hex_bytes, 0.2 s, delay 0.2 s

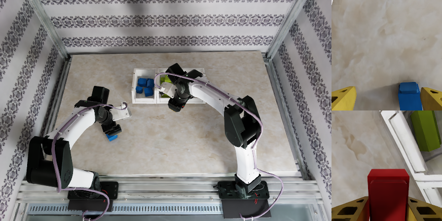R 39 862 525, -17 97 19, 49 -8 87, 31. L -235 882 443, 19 95 26, 38 18 -91, 64. Camera 960, -1 87 49, 100 1 0

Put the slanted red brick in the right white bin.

71AA787B2820836668FFF7ED80880180580A7EF4F9
